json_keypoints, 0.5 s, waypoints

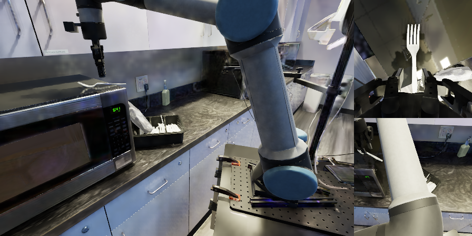R 653 52 398, 0 0 -100, 60 -80 0, 33. Camera 192 589 493, 28 -87 -41, -95 -30 -2
{"arm": {"points": [653.3, 52.1, 517.5, 637.2, 73.4, 397.6, 669.0, 31.3, 397.5]}}

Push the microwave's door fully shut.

{"arm": {"points": [653.0, 52.2, 501.7, 636.6, 73.4, 381.8, 668.4, 31.6, 381.6]}}
